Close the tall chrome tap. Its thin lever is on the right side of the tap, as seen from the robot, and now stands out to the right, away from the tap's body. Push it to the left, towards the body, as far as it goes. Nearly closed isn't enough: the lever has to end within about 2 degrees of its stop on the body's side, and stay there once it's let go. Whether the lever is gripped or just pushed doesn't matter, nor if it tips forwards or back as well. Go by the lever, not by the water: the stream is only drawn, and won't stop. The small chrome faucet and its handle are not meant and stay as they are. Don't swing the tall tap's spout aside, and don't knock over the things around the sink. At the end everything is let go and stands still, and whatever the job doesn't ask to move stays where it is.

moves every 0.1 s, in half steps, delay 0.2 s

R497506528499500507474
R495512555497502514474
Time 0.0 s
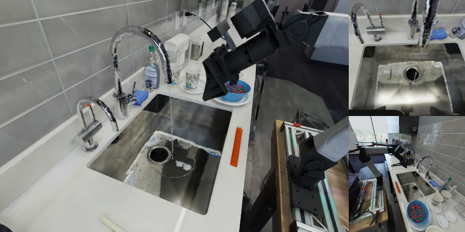C537 R528569370433567533542499591068

R495526575493502515487
R501554572489498511509
R495572566486494508500
R500574540484492501500
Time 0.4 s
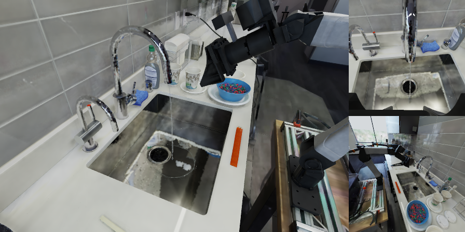C537 R526564383425555538547503588049

R494574537483490503500
R488570545484492507500
R487574563484494510500
R497578540483494503500
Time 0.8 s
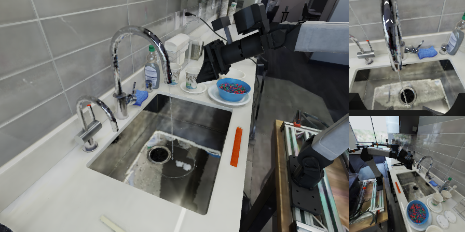C537 R523568394420548536545509589048

R493580535482494504500
R484576541481496510500
R480580556480498514500
R493584535477498505500
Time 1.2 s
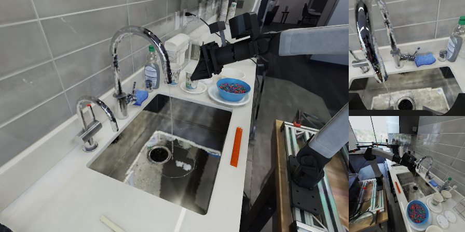C537 R519572406415539535543513589048

R488588528474498505500
R480582534477498511500
R473586546477500514500
R487584532476500507500
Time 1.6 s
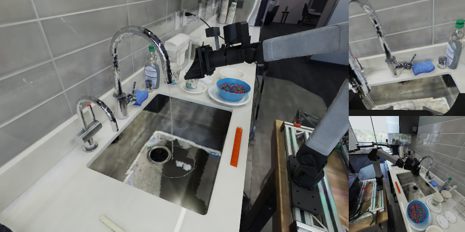C537 R514576414412533534541519589048

R480578531476500507500
R468562539481500513500
R458564549481502518500
R473558538481502513500
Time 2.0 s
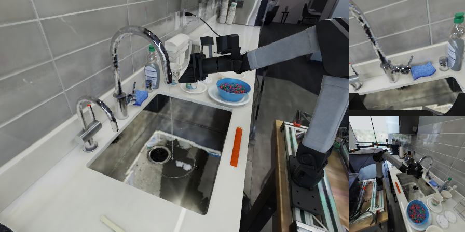C537 R509585421410528532540527588048

R468558534480502511500
R457552539484502515500
R446554547486502520500
R463558528481502513500
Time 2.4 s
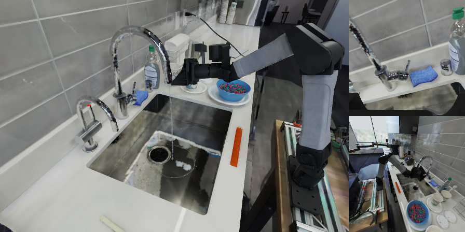C537 R502591429408519533538533587048

R456564518479500510500
R443556519483500514500
R428554526484502518500
R443558511483500511500
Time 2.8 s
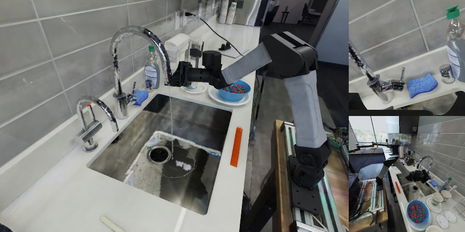C537 R495595436406511534535539585048

R439560504480502511500
R438550508483504514500
R435544511486506514500
R445550506483506511500
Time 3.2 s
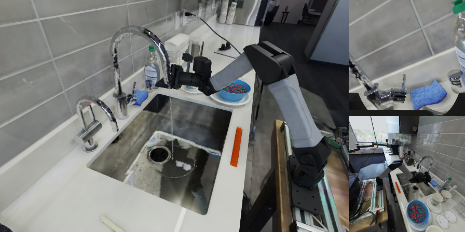C537 R483599438405502532529546584048

R462548504484506507500
R469544505486506505500
R473538507489506503500
R473534504490504504500
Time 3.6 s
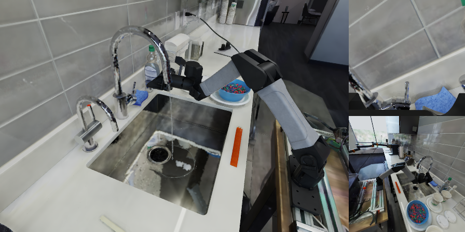C537 R476601438405497533527550582048

R476536498490504501500
R477540497490504501500
R479544498490504501500
R479544498490504501500
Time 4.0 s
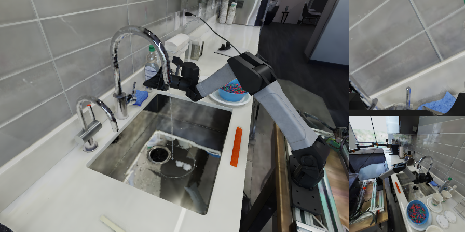C537 R472600439406494533526551582048

R482546498490504498500
R487542498490502498500
R492540500492502497500
R496540501492502497500
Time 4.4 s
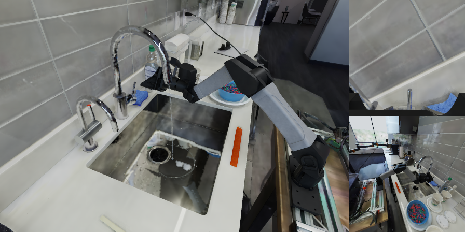C537 R470601438406493534525553581048

R497542500493502496500
R497546500492502494500
R499546499492502494500
R499542499493502496500
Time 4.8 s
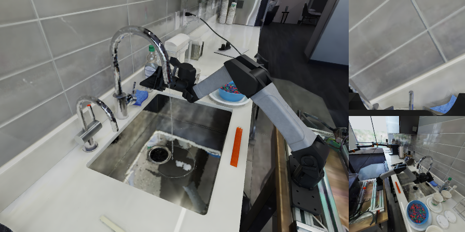C537 R469601439406492534525553581048

R499526499494502497500
R499512499
hold
hold
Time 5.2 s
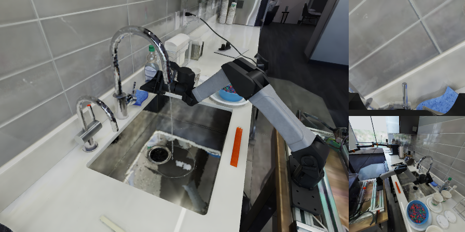C537 R469606439406495535527555579048

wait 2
R486498503503498500500
R470498507504494499500
R455494511508490500500
R446496508510488502500
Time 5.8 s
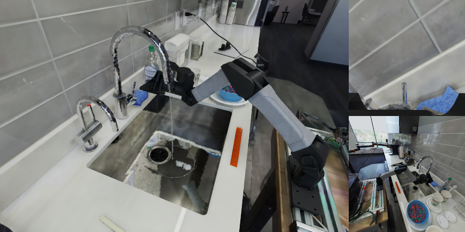C537 R467606440406495535527555579048

R449500505510490502500
R453502501508490500500
R463502500507492499500
R472500500507494499500
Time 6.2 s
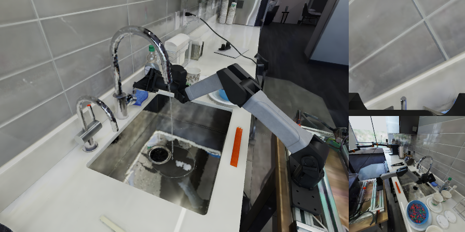C537 R459605443406494533524554581048

R484498498506496500460
R492500497506496500460
R497504497504496499467
R497506497504496499488
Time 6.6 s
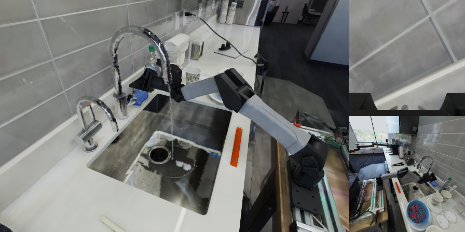C537 R456605442405493530522553582010

R500508500504498499493
R499508501506498497493
R499508501506498497493
R499498496518498493493
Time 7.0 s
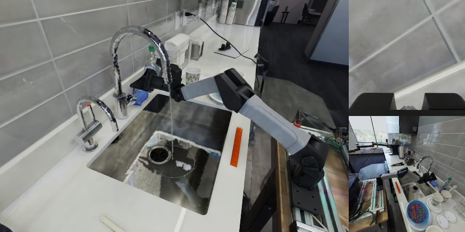C537 R455604442405493530522554581007

R496490490533498488493
R493484484545496484493
R492476480554496481493
R492476474557496478493
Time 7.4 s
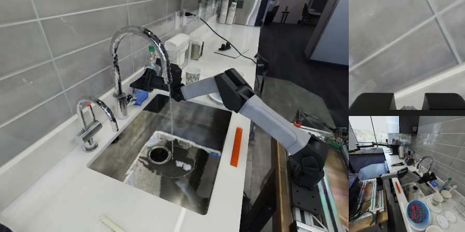C537 R455604442404493528521548585008

R490476470558496477493
R489476469560496478493
R489478466560496478493
R489482466553496479493
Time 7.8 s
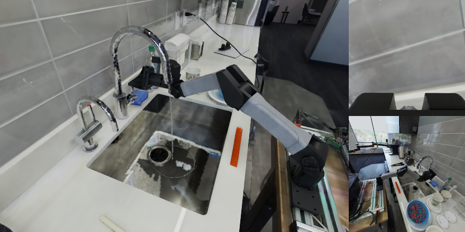C537 R454600439403496524522525594008

R490484467545496481493
R492488469540496483493
R493492473533496488493
R495494477524498490493
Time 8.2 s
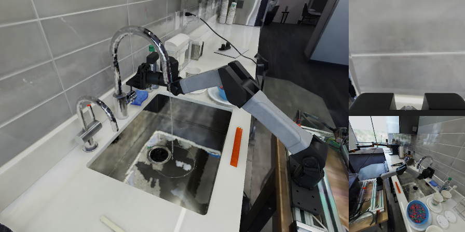C537 R452598436402499521521502598008

R496494479517498492493
R496494479516498493493
R497494477513496493493
R497494477511496494493
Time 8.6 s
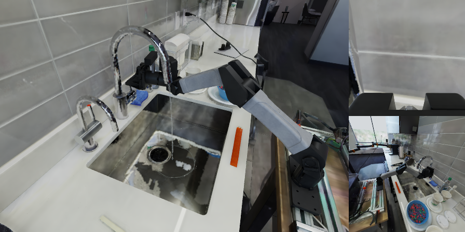C537 R452598436402500521521498598008

R497494480510494496492
R497494480506492497492
R496494479506492497492
R495494480504492499492
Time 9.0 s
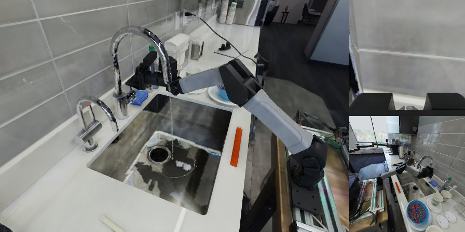C537 R452598436403501524524494597009

R496494482503490500491
R495494480501490499491
R495494480500490500530
R496494482500490500530
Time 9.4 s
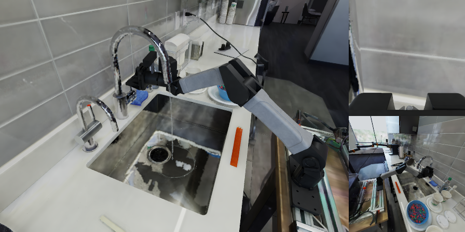C537 R452598436403501524524492597011

R496494482499490501526
R500482500
R504480510496502504500
R503482506496502504500
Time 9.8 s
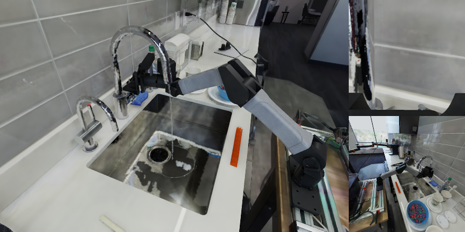C537 R451600432402503519519490598040

R503482506496502504500
R503482506
R508486523497506506500
R514488540497512506500
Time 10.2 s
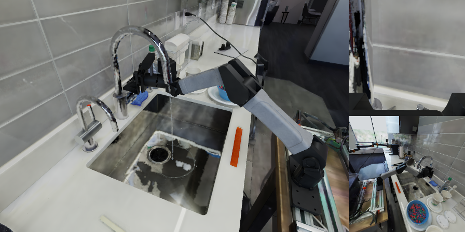C537 R451600432402503519519493598039

R515490541499510504500
R514490537501510504500
R528490534503510503500
R542490532503510503500
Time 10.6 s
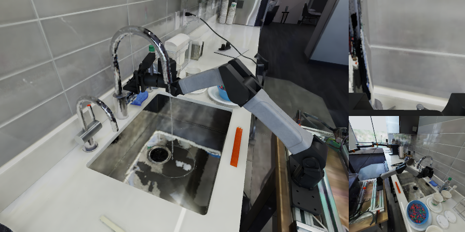C537 R452600432402503519519495598039

R569494525503510503500
R590498521501510501500
R586504522501510499500
R580508525500512497535
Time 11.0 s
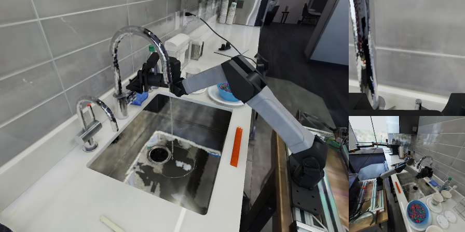C537 R460597430402500518518495598039

R570512523501512499535
R565516523501512499522
R556516526500512497500
R551514529500512497500
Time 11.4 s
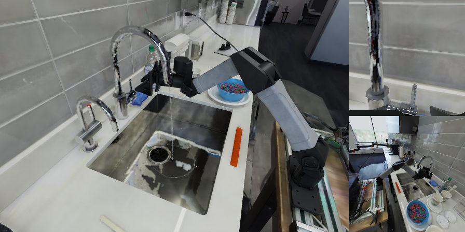C537 R469597429402500518518495598075

R543510530501512499500
R539508532503512500500
R536508532503512500500
R538510533501512499500
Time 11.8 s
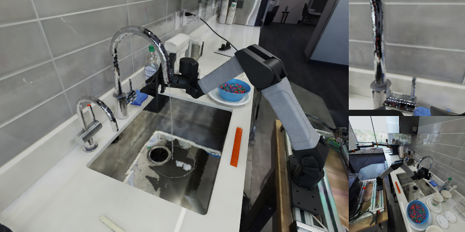C537 R472597428402501518518495598075

R539512532501512499500
R539510532501512499500
R532510533501512499500
R526508533501514499500
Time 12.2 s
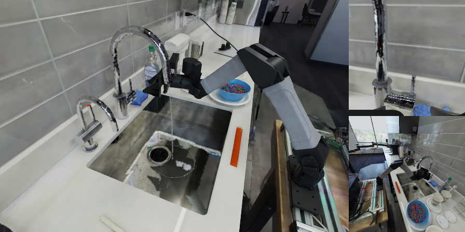C537 R475597428402501518518495598075

R521508533503514500500
R521510533503514500500
R519512534501514499500
R521514533501514499500
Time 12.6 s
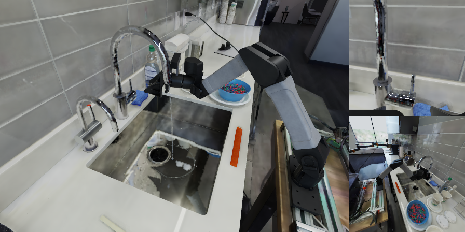C537 R476596428402500518517495598075

R518512530501512499500
R514510526501510499500
R507508516501508499500
R503508509
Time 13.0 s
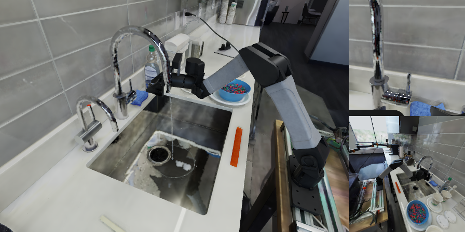C537 R478597431402501521521495598075

R500508503
R497508500
R497508497
R497508497
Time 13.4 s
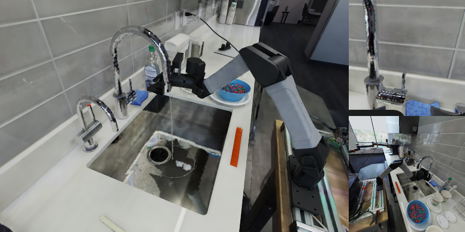C537 R479597432403501523523494597075

R497508497
R497508497
R497508497
R497506497
R497506497
R497506497
R497506497
R499506499
R499506499
R499506499
R499506499
R500506500
R500506500
R499506499
R499504499
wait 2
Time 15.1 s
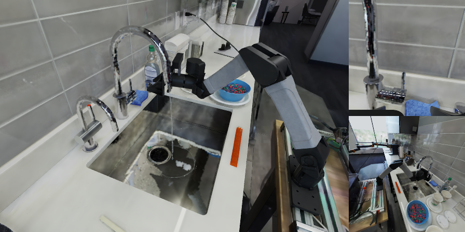C537 R479598432403501523523494597075

hold
hold
hold
hold
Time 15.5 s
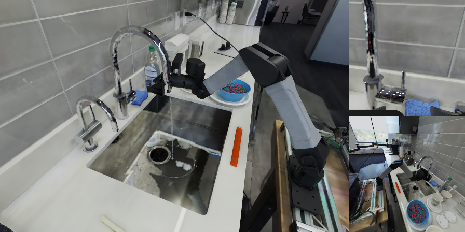C537 R479598432403501523523494597075

done
